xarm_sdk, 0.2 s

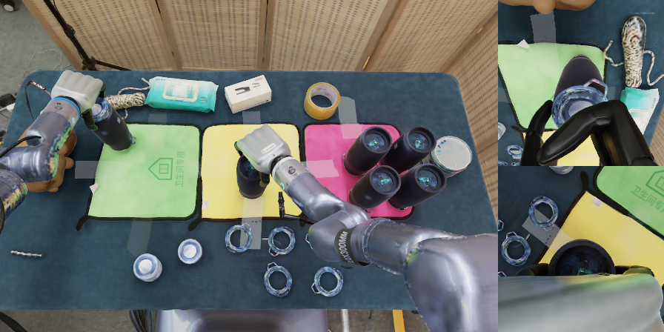R 485 -21 174, -16 21 -97, 81 59 -1, 75, tips -10 85 130, -20 146 143, -27 81 91, -40 84 74, -56 80 64. L 618 365 179, -1 -14 -99, 100 -1 -1, 74, tips 20 82 132, 34 142 144, 34 79 85, 49 83 74, 61 81 59. Camera 229 -18 865, 35 1 -94, 3 -100 0
right.set_servo_cartesian([485.2, -21.4, 173.8, -179.3, -15.2, 126.0])
right.set_gripper_position(617)
right.move_thumb(-10.3, 85.3, 130.4)
right.move_index(-19.8, 145.9, 142.9)
right.move_middle(-26.5, 81.1, 90.6)
right.move_ring(-39.9, 83.6, 74.4)
right.move_little(-55.9, 79.6, 64.5)
left.set_servo_cartesian([617.9, 364.8, 179.2, -179.5, 8.3, 89.4])
left.set_gripper_position(620)
left.move_thumb(20.4, 81.8, 131.9)
left.move_index(33.8, 142.3, 144.0)
left.move_middle(33.9, 78.8, 84.9)
left.move_ring(48.9, 82.6, 74.4)
left.move_little(61.1, 81.3, 59.0)

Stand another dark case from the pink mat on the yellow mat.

right.set_servo_cartesian([488.4, -19.5, 177.2, -180.0, -15.1, 126.0])
right.set_gripper_position(437)
right.move_thumb(-10.2, 85.2, 130.5)
right.move_index(-19.8, 145.6, 142.9)
left.set_servo_cartesian([621.9, 371.6, 182.5, -179.9, 8.2, 90.2])
left.set_gripper_position(451)
left.move_thumb(20.5, 81.7, 132.0)
left.move_index(33.9, 141.8, 144.0)
